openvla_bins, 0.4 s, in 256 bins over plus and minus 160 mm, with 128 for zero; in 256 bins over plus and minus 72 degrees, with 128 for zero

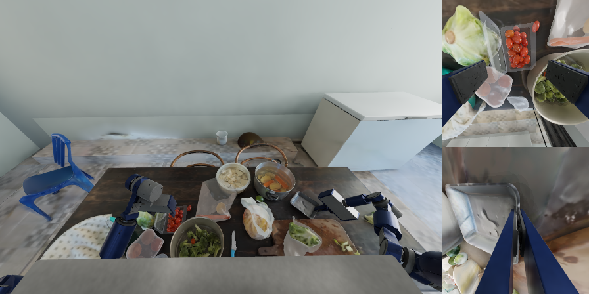R 573 371 853, -27 52 81, 65 72 -24, 2. L -267 311 670, 0 66 75, 100 4 -4, 86. Base. Camera 858, 0 -76 -65

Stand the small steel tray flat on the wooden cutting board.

126 100 106 128 128 128 0 128 128 128 128 128 128 255 128 128 128
